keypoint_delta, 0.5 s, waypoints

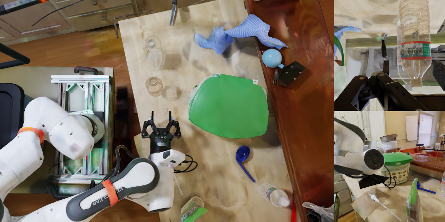R -20 979 71, 1 42 91, -100 -1 1, 61. Camera 1139, 0 100 8, 100 0 0

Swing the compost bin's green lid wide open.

R554471447484545470529541477
